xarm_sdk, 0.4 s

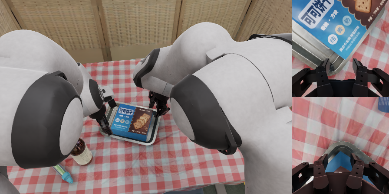R 498 -77 50, -9 26 -96, -94 -33 0, 47. L 427 134 56, -17 -22 -96, -92 -32 24, 48. Camera 13 18 837, 58 -7 -81, -11 -99 1
right.set_servo_cartesian([498.0, -77.2, 50.0, 179.9, 15.9, -70.6])
right.set_gripper_position(472)
left.set_servo_cartesian([426.9, 134.1, 55.8, 166.1, -8.3, -68.9])
left.set_gripper_position(477)

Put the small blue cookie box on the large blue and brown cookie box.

right.set_servo_cartesian([509.9, -124.8, 91.0, 182.0, 16.1, -63.1])
right.set_gripper_position(470)
left.set_servo_cartesian([424.6, 102.0, 105.1, 166.8, -7.6, -64.2])
